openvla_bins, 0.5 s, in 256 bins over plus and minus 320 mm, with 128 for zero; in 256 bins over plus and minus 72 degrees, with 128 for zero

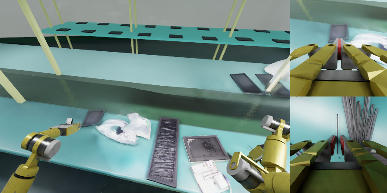R 636 415 776, 0 76 65, -99 9 -10, 13. L -427 182 811, -2 5 100, 100 0 2, 0. Base. Camera 838, 0 -76 -65

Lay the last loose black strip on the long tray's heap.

127 126 123 127 128 129 6 128 128 128 128 128 128 0 128 128 128
